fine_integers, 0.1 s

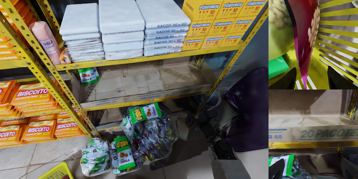R 498 -274 638, 97 17 -17, 18 -98 0, 84. L 63 460 98, 29 -29 -91, 48 -78 41, 47. Base. Camera 164 59 1277, 60 0 -80, 0 -100 0
49787,-27368,63798,-23074,-2057,-19507,8438,6293,45980,9815,26392,7740,2862,4724,0,0,0

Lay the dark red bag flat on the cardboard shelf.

49801,-27347,63711,-23076,-2059,-19502,8386,6385,46060,8436,26351,7514,2755,4687,-3,0,0
